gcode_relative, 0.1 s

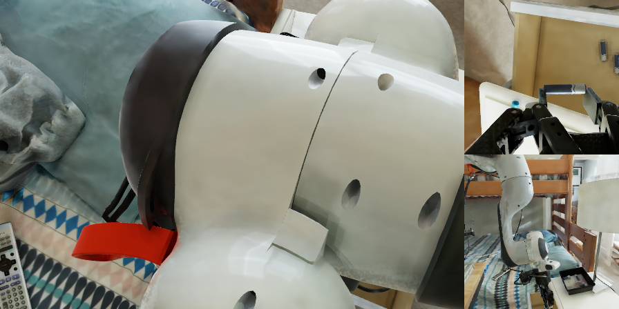R 462 -76 209, 8 -40 -91, -9 91 -41, 44. Camera 135 13 1123, 38 15 -91, 36 -93 0

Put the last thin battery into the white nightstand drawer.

G91 G1 X-1.3 Y-1.4 Z-8.1 A-0.3 B0.2 C0.0 S3.4
